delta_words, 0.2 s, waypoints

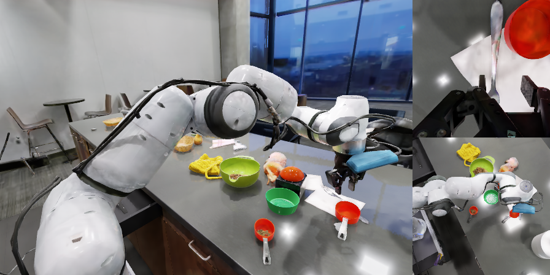R 476 453 622, 13 99 6, -98 14 -13, 49. Camera 526, -2 33 94, 100 7 0

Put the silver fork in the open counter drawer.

R right 7 down 2 near 1 tipaway 1 close 1
